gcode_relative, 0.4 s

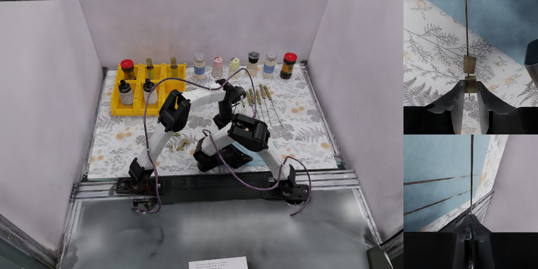R 135 -155 46, 54 -72 -43, 27 -34 90, 1. L 278 -40 60, -18 -14 -97, -66 75 1, 16. Camera -593 17 1155, 61 3 -79, 4 -100 0

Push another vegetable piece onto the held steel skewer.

T1 G91 G1 X0.0 Y0.0 Z0.0 A-0.1 B0.1 C0.1 S0.0
T2 G91 G1 X-15.1 Y-14.2 Z-0.1 A0.4 B0.1 C-1.6 S14.4
